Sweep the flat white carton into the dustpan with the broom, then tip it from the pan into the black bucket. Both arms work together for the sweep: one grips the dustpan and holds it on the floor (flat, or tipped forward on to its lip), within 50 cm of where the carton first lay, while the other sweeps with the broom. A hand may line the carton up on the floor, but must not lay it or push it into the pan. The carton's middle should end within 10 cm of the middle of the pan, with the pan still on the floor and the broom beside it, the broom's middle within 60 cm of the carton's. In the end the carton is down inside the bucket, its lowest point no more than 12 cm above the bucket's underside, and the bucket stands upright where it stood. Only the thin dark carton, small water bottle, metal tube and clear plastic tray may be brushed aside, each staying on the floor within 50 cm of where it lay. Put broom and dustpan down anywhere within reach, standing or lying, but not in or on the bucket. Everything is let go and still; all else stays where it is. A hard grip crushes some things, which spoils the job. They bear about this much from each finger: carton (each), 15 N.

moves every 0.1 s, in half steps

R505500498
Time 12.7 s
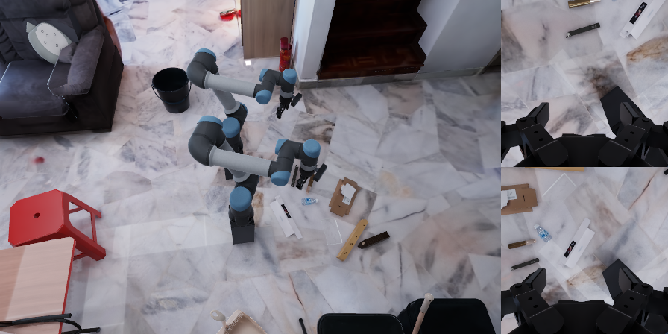C558 R570835439503600497443500418085 L549842564496600499447497415085

R524496491502500496500
R552494481502498490500
R587488466504498482500
R625484450504496476500
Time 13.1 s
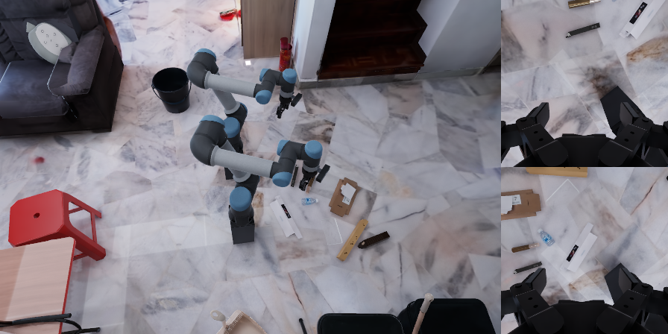C558 R575834437507600498444502417085 L549842564496600499447497415085

R658478429505494467500
R690474406504494460500
R714470380503492453500
R733466351501490448500
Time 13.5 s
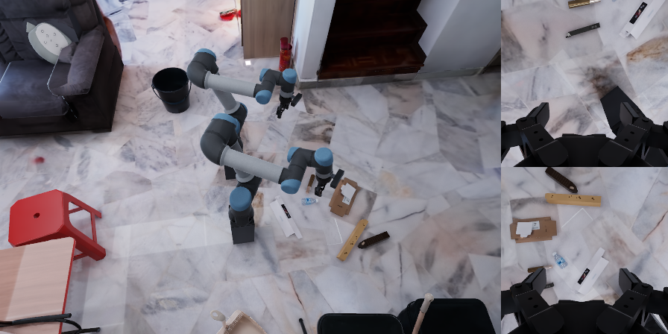C558 R597831427523597500447513416085 L549842564496600499447497415085

R683474377499492458500
R689472353495490456500
R693472329490488452500
R651478359491490461500
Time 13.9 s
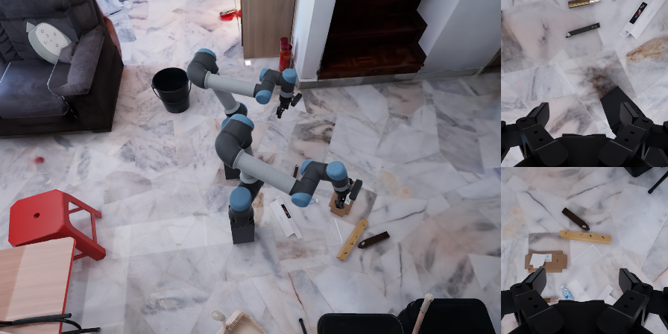C558 R620827410541591500454521414085 L549842564496600499447497415085

R663478327487488455500
R667478298480486450500
R630482332483488460500
R635482301476486455500
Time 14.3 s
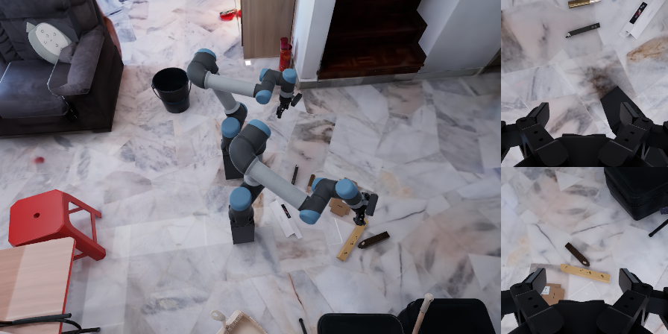C558 R640824389558582497462523410085 L549842564496600499447497415085

R629486275469486451500
R598490316476488461500
R595492288468488458500
R581498269460486456500
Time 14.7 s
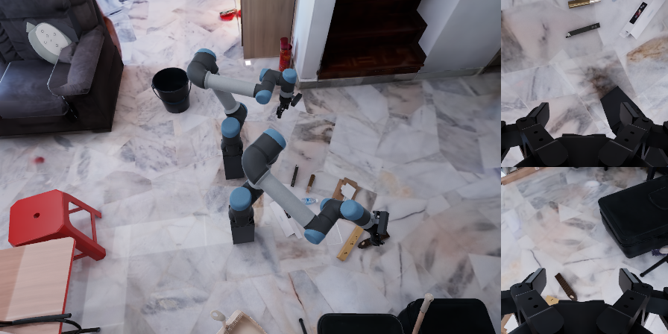C558 R653822365572569492471519406085 L549842564496600499447497415085

R571504243453486453500
R549506292460488463500
R532512287455488463500
R514520288452488466500
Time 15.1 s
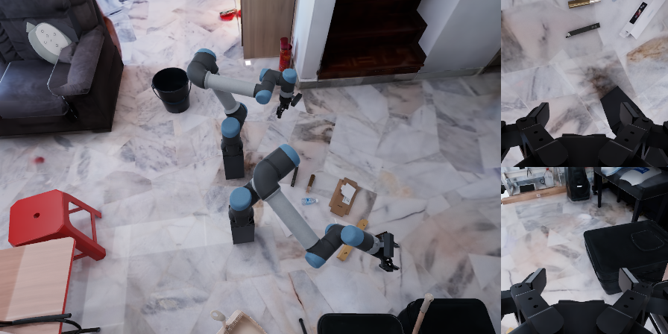C558 R661822337583553485479506402085 L549842564496600499447497415085

R498528281445488465500
R482536281443490466500
R468542294441490470500
R458546316444492473500
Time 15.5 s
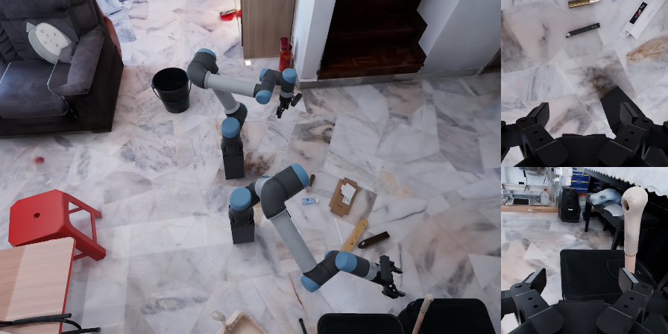C558 R660825312591537478483486403085 L549842564496600499447497415085

R451546343449494478500
R451544372455494483500
R456540400464496487500
R466532428475496491500
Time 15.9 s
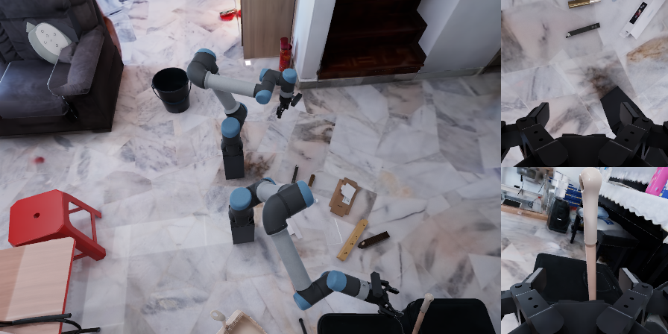C558 R655829296593525475483470406085 L549842564496600499447497415085

R478524455485498495500
R487516475492500499500
R493512486
R497508492
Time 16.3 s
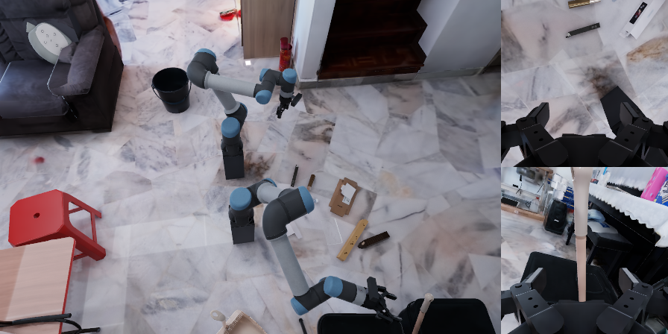C558 R652832291594522474483464408085 L549842564496600499447497415085

R498508495
R497506497
R499506497
R499504497
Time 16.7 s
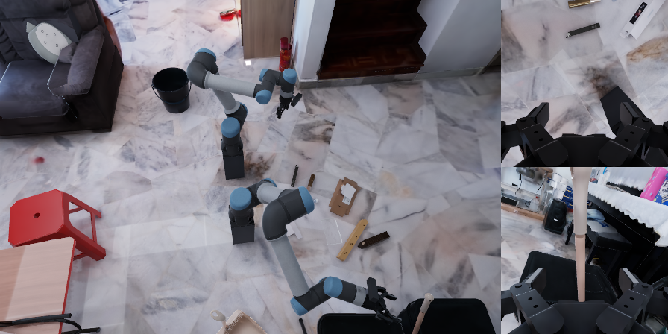C558 R652832291594522474483464408085 L549842564496600499447497415085

hold
hold
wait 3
R515502496
R553508484501500503500
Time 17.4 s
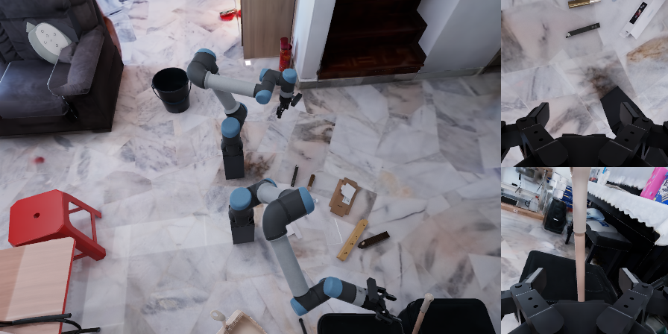C558 R653833290594522474483464408085 L549842564496600499447497415085

R603516473500502504500
R647522468502504505500
R667526473503506508500
R650524482502506505500
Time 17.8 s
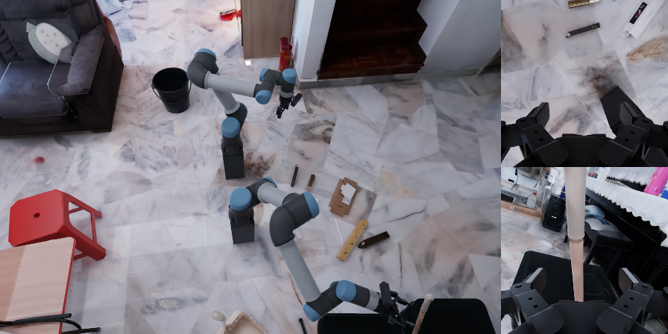C558 R667835286593524472482464409085 L549842564496600499447497415085

R610518493502504505500
R570512500
R538506503
R520502504
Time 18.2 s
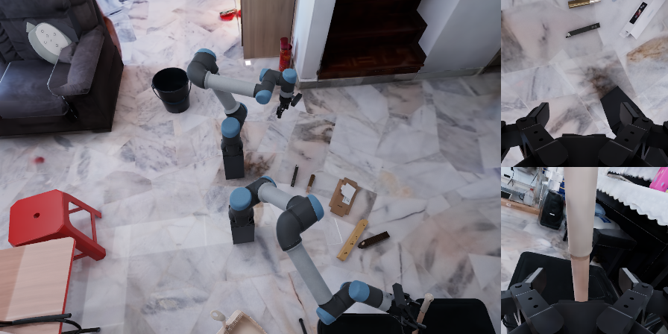C558 R677837285592526471481464409085 L549842564496600499447497415085

R511502505
R505500502
hold
hold
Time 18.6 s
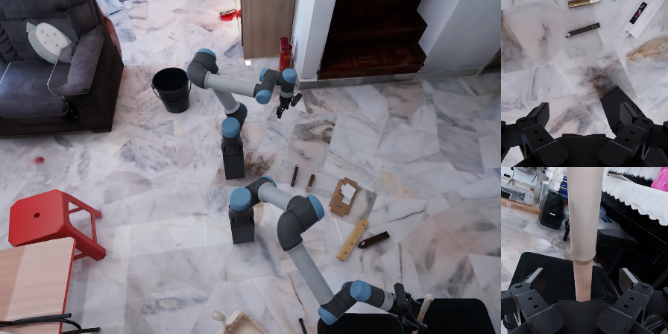C558 R678837286592526471482464409085 L549842564496600499447497415085

hold
hold
R493498501499496497460
R488498501499494497460
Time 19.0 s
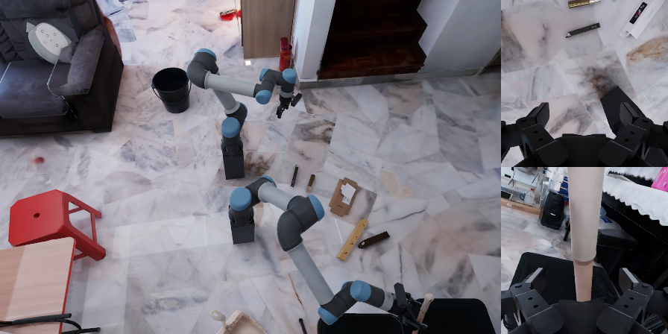C558 R678837286592526471482464408085 L549842564496600499447497415085

R488498501499494497460
R489498500
R492498499499498497460
R495498498498500499460
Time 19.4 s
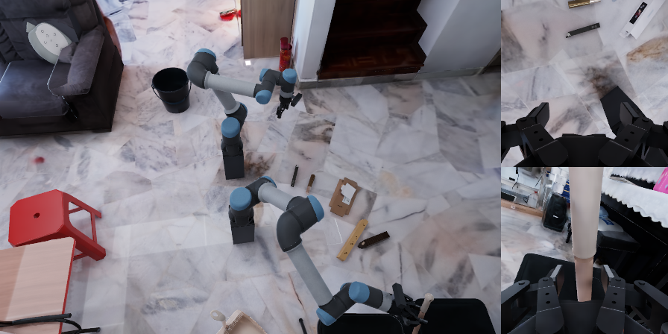C558 R677837286593525474484464408045 L549842564496600499447497415085

R495498498498500499460
R497498497500500500460
R497498497500500500467
R499498497500500500482
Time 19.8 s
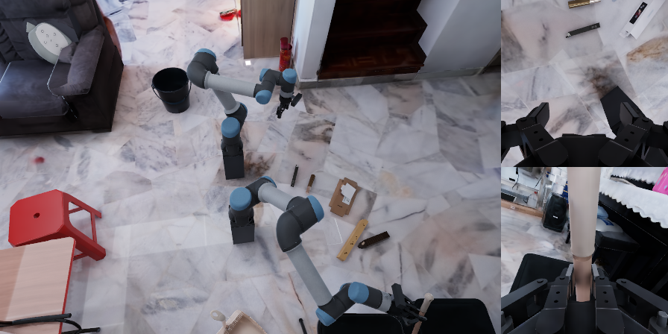C558 R677837286593525474484464408018 L549842564496600499447497415085

R497488503499490502482
R496476505500480504482
R495474507500478504490
R492464508499470506490
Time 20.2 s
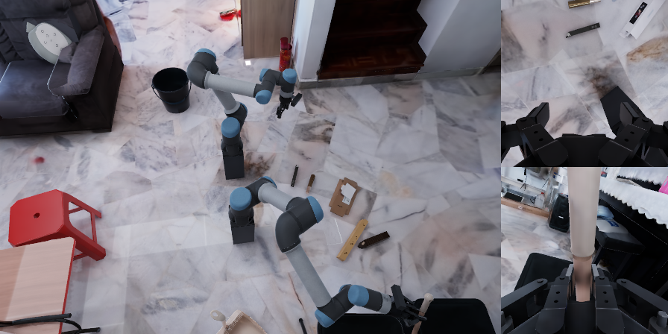C558 R676836286594526479490464407018 L549842564496600499447497415085

R491456511498466505490
R492456509498470505490
R494462508497476503490
R498470505497486501490
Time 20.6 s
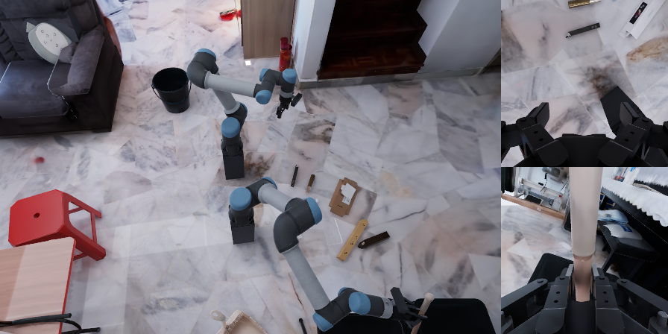C558 R675833287595529491502464407018 L549842564496600499447497415085

R498478504498492499490
R500482504
R501484503
R501486503
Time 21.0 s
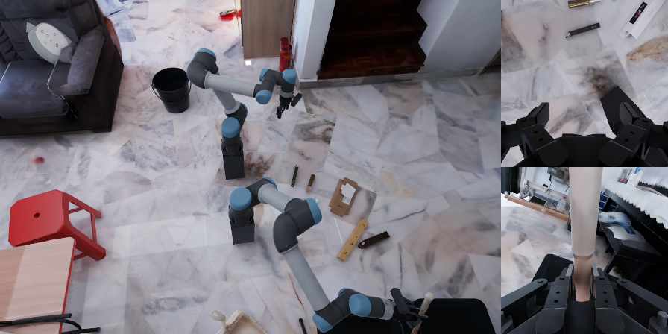C558 R675832287595529493504464407018 L549842564496600499447497415085

R501486503
R501490503
R499492502
R500496500
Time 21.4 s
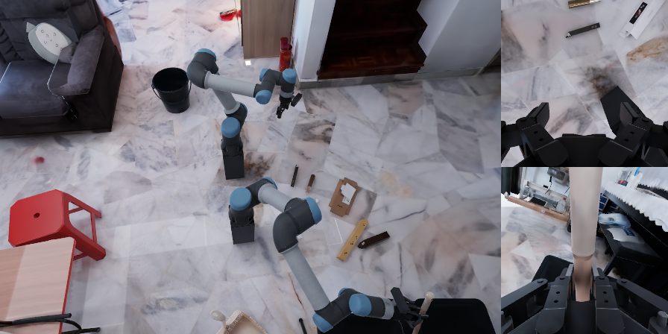C558 R675830287596528493504463407018 L549842564496600499447497415085

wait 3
R500504500
R500504500
R500504500
R500504500
R500504500
hold
R502500510
R507490540500498500490
R511474585500496500490
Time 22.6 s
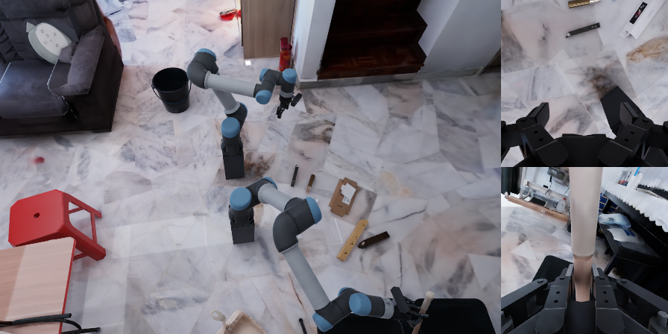C558 R675830289596528493504463407018 L549842564496600499447497415085

R512454643500492500490
R509438698500490500490
R501428752500488500490
R498442709500490500490
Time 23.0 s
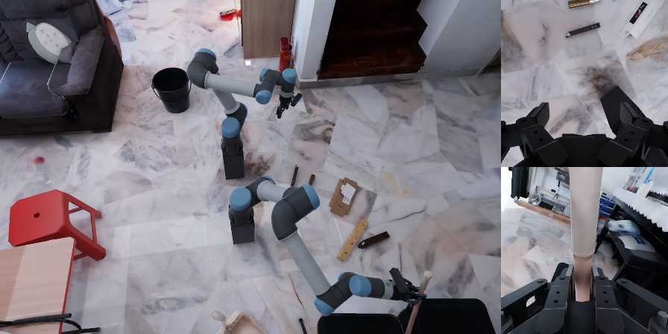C558 R677824309596529497508463407018 L549842564496600499447497415085

R483440739501488498490
R468444763501488498490
R470456714501490498490
R453458743501488498490
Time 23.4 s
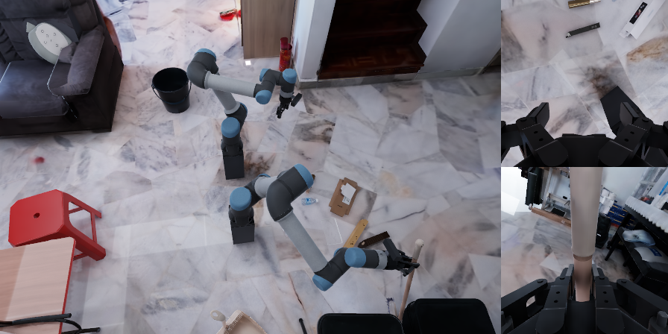C558 R674817338596528501512463408018 L549842564496600499447497415085

R435464760501488498490
R444472709501490498490
R429478722503490499490
R419484720503490499490
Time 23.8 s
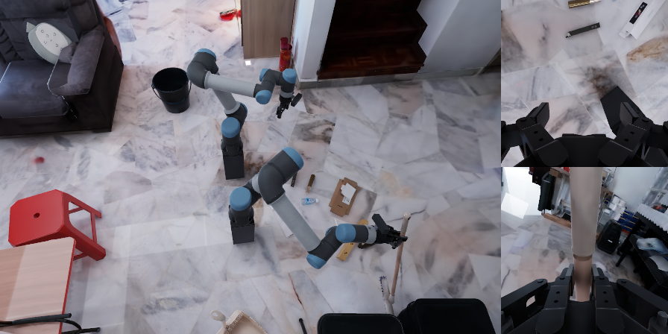C558 R667814365596528506516464408018 L549842564496600499447497415085

R412490717503490499490
R412494695501490498490
R429498652500492500490
R451500601
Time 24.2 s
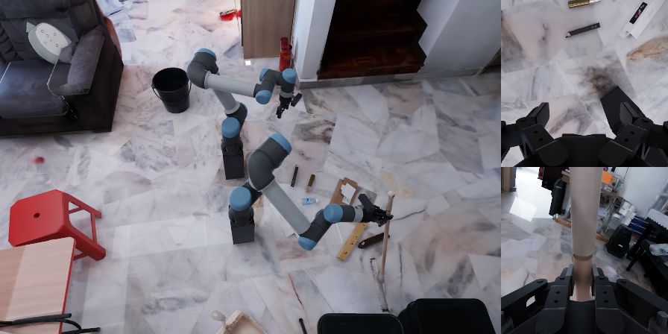C558 R657813388596527510519464409018 L549842564496600499447497415085

R470500559
R484500532
R493500516
R496498509
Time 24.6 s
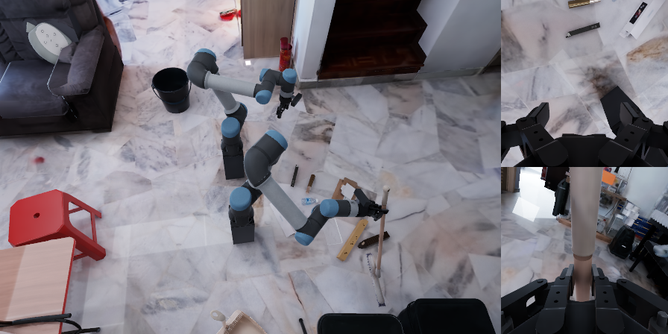C558 R655813393596528511520464409018 L549842564496600499447497415085

R498498505
hold
hold
hold
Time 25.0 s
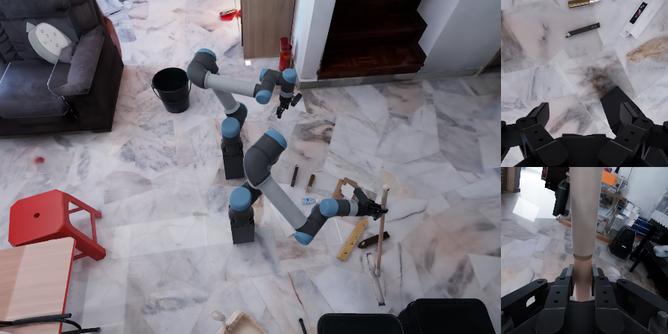C558 R654813394596528511520464409018 L549842564496600499447497415085

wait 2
R511494505
R536476527505500502490
R573446563513500506490
R611412612519500511490
R640376668525500513490
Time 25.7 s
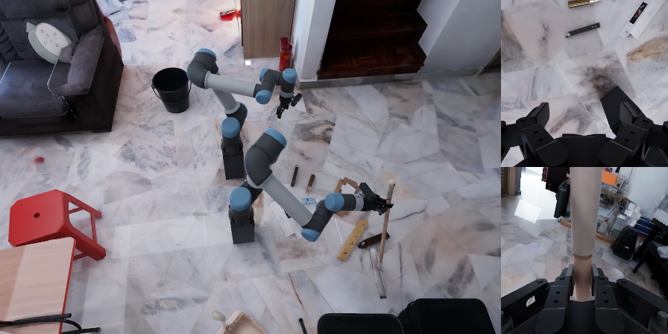C558 R662807400595529512521468408018 L549842564496600499447497415085

R617394647521500511490
R623368693525500513490
R614344738527502514490
R587372700521502511490
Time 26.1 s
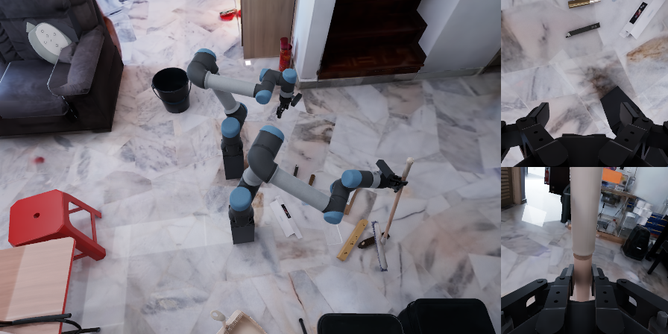C558 R677791423594532515522479405018 L549842564496600499447497415085

R575350742525502513490
R547390682518502508490
R532370721520502509490
R513356746522502510490
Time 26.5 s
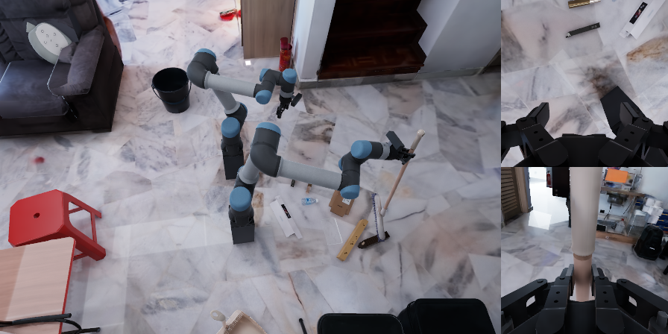C558 R683775448592534517522488403018 L549842564496600499447497415085

R506384701518502508490
R490378707518502508490
R477392687516502507490
R477412653513502506490
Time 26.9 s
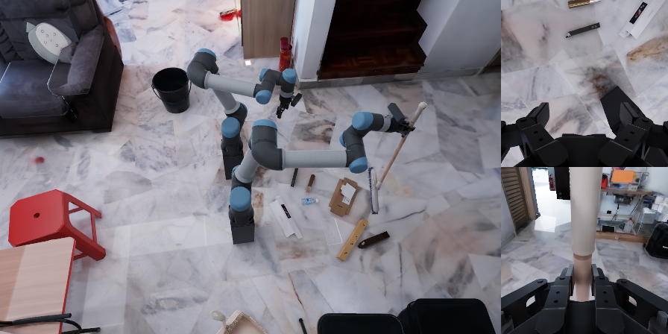C558 R683759474592536519522496402018 L549842564496600499447497415085

R481440609509502504490
R488466567
R496484535
R500496515
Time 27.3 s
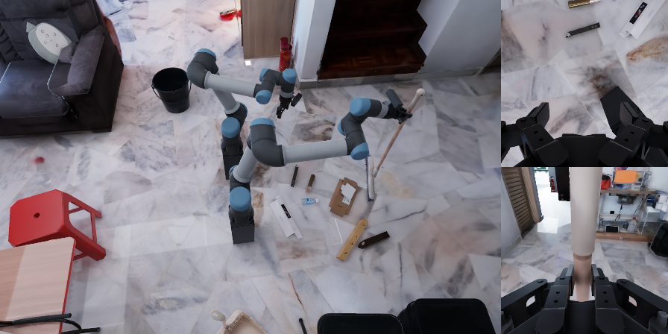C558 R680753484591536519521499402018 L549842564496600499447497415085

R501502507
R504504502
R503504499
R503504497
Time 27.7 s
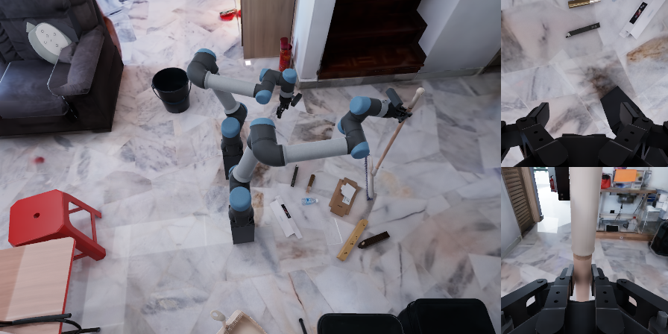C558 R680753485591536519521500402018 L549842564496600499447497415085

R502502496
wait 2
L508498497
L533492490501500494500
L571480478500498485500
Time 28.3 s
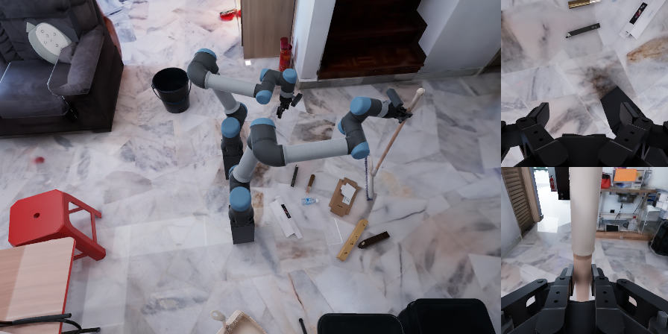C558 R681753485591536519521500402018 L551842564497600499447498415085

L616466464500498474500
L664452445498496464500
L707438425496494455500
L745426404493492447500
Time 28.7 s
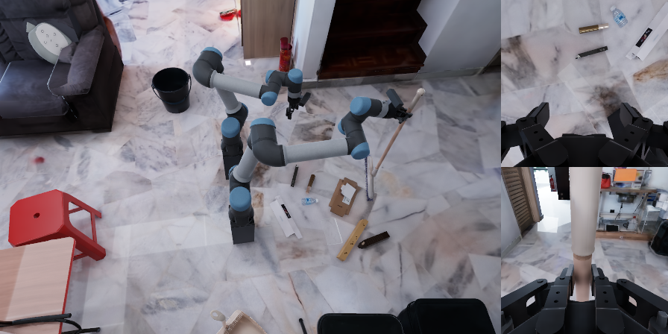C558 R681753485591536519521500402018 L568837558510600499448504414085

L698440421495494456500
L719432404493492451500
L735424387489492445500
L690438406491492457500
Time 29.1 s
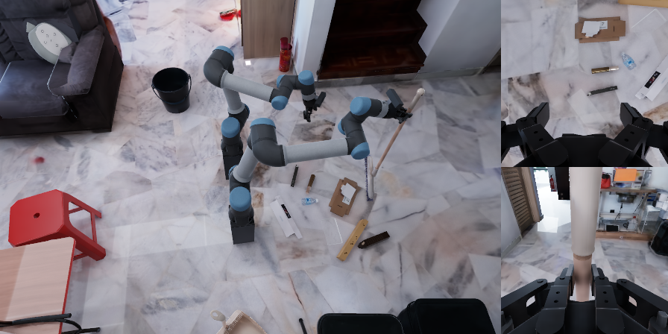C558 R681753485591536519521500402018 L594829547530595497453512413085

L714428386488492449500
L729420366483490444500
L683436390485492454500
L698428371480490450500
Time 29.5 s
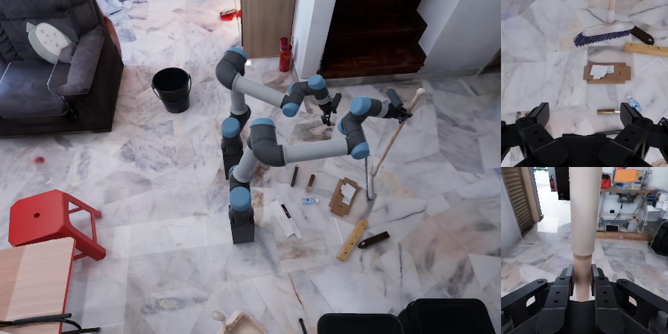C558 R681753485591536519521500402018 L617822535547588493458516411085

L703426355476490446500
L661440382480492456500
L667438368475490452500
L664438360471490450500
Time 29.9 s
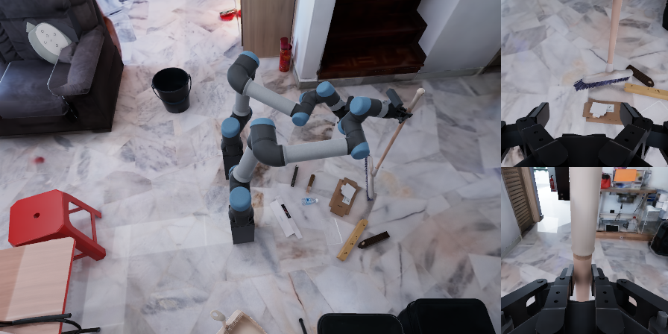C558 R681753485591536519521500402018 L641813518566574488465515407085

L664438349468490449500
L656440348466490448500
L638448355466490452500
L613458372468492458500
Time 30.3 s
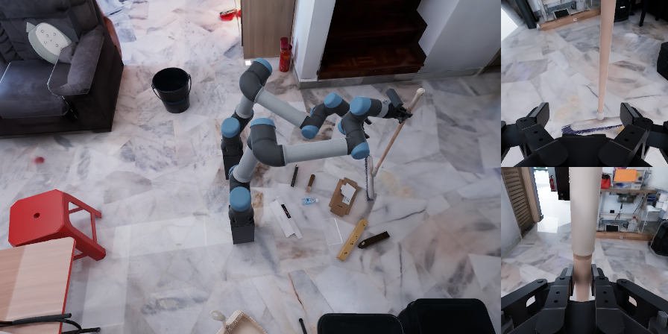C558 R681753484591536519521500402018 L660806500580557482472509404085

L587468396473494466500
L560478423480496476500
L537486451488496484500
L522492470491498490500
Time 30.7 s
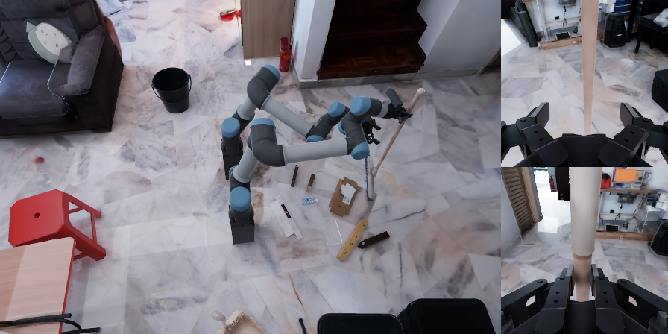C558 R681753484591536519521500402018 L668803490587546479475504403085

L512496483495498496500
L506496492
L504498495
L503498497
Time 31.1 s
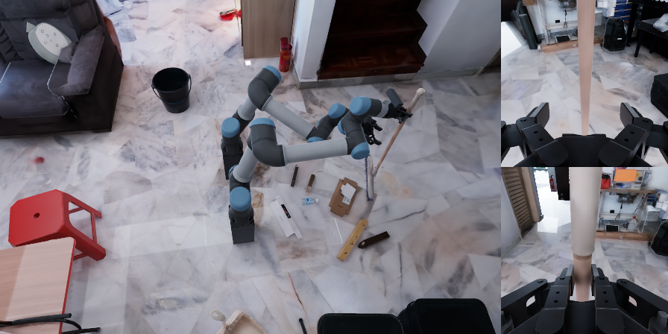C558 R681753485591536519521500402018 L669803489587544479475503403085

hold
hold
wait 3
L533514490
L594540475
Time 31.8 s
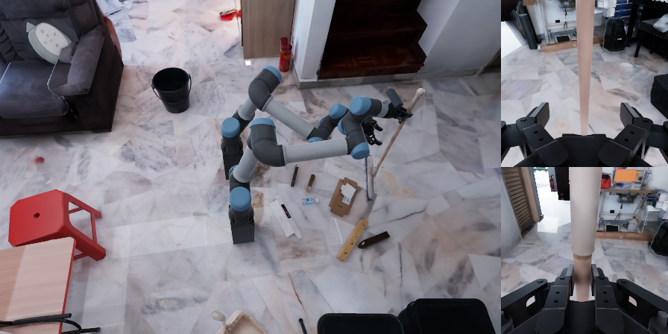C558 R681753485591536519521500402018 L670803488587544479476502403085

L622556470
L609552476
L577538483
L545524491
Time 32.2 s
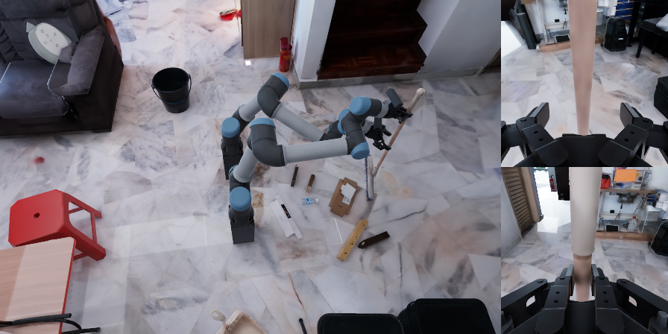C558 R681753485591536519521500402018 L682808485587544479476502403085

L523512497
L511506500
L505502502
hold
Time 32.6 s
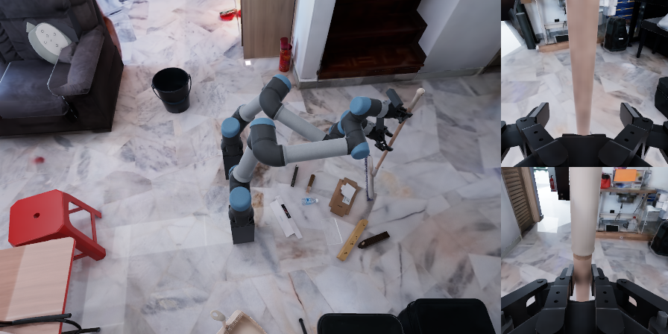C558 R681753485591536519521500402018 L685810485587544479476502403085

hold
hold
hold
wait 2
L496500500501500498460
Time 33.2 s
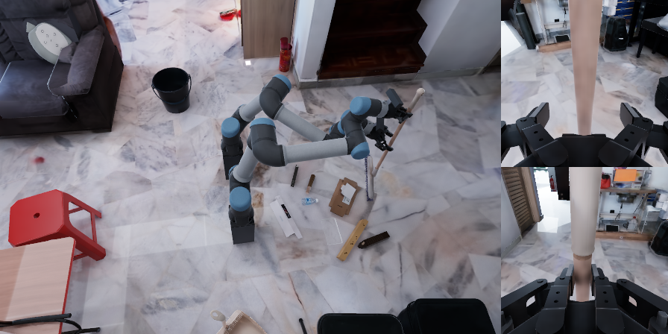C558 R681753485591536519521500402018 L685810485587544479475502403085

L493500501501500498460
L493500501502500496460
L490498502
L491496500502500496460
